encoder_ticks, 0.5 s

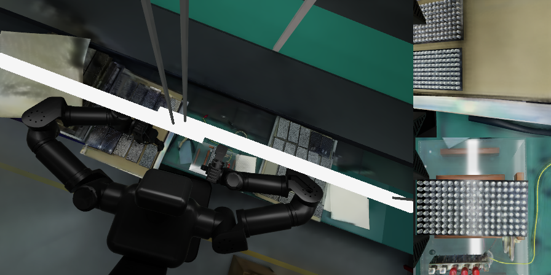R joints -125 -62 149 -161 -155 -15 -65, 199 -184 109, 5 0 -100, -9 -100 0, 68. L joints 74 119 60 -129 178 30 77, 241 174 109, -27 3 -96, -12 -99 0, 100. Camera 131 -57 1177, 22 -5 -97, 24 -96 11
621,1339,3749,219,280,1881,1305,68,2886,3398,2729,577,4070,2390,2921,100

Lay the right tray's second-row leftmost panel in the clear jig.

671,1374,3775,208,342,1827,1313,52,2886,3398,2729,577,4070,2390,2921,100
